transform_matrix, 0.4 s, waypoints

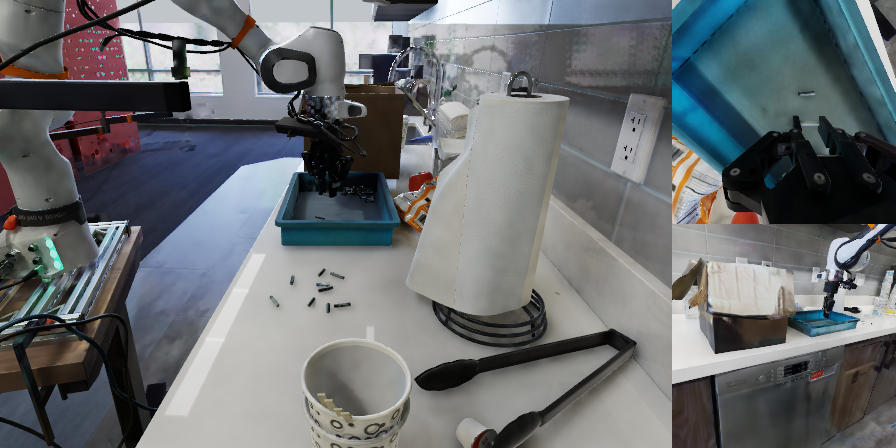R 597 -61 68, 2 -1 -100, -61 79 -2, 28. Camera 383 -968 380, 23 89 -39, 97 -25 0
matrix: -0.790 -0.613 0.020 0.597 -0.613 0.790 -0.009 -0.061 -0.010 -0.019 -1.000 0.068; gripper: 0.028

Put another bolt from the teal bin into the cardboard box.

matrix: -0.794 -0.607 -0.003 0.599 -0.607 0.794 0.001 -0.058 0.002 0.003 -1.000 0.069; gripper: 0.000
